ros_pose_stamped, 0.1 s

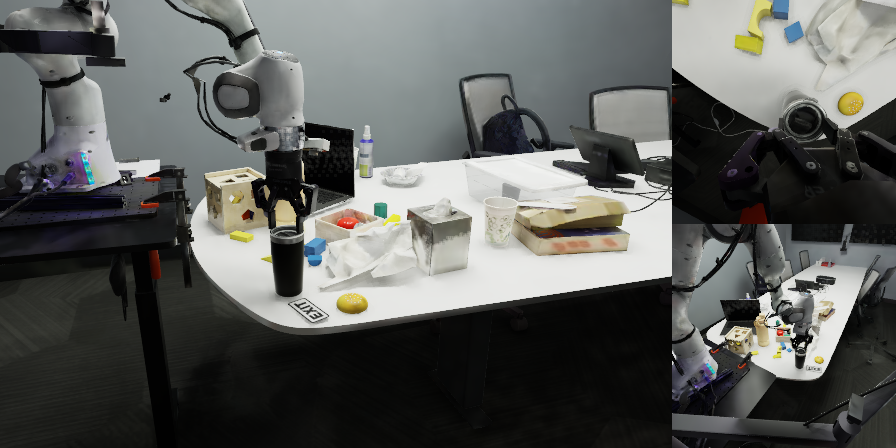R 415 -324 152, 0 0 -100, 79 -62 0, 61. Camera 231 -1378 559, 25 90 -35, 96 -27 0
pose: {position: {x: 0.4148, y: -0.3242, z: 0.1517}, orientation: {x: -0.899, y: -0.438, z: 0.000, w: 0.001}}
gripper: {position: 0.0610}

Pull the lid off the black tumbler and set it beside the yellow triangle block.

pose: {position: {x: 0.4154, y: -0.3252, z: 0.1506}, orientation: {x: -0.899, y: -0.438, z: 0.000, w: 0.001}}
gripper: {position: 0.0880}
